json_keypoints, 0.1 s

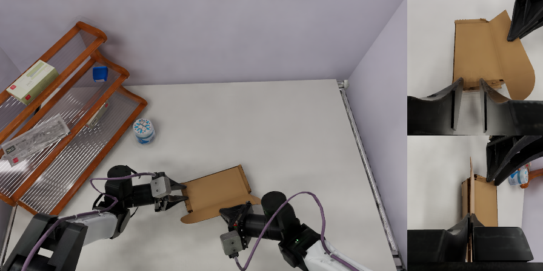R 247 -57 84, 23 86 -46, 69 19 70, 4. L 316 50 71, 17 -97 -17, -98 -17 -2, 30. Camera 58 13 918, 46 -3 -89, -4 -100 1
{"right": {"points": [219.4, -160.7, 138.7, 238.4, -59.6, 75.7, 254.8, -55.2, 92.2]}, "left": {"points": [295.2, 166.5, 91.9, 291.7, 45.8, 71.0, 340.5, 54.4, 71.8]}}

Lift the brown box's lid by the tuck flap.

{"right": {"points": [225.6, -158.6, 158.5, 244.6, -56.3, 97.5, 260.8, -52.3, 113.8]}, "left": {"points": [294.2, 168.8, 90.1, 291.6, 48.4, 67.6, 340.7, 57.7, 67.5]}}
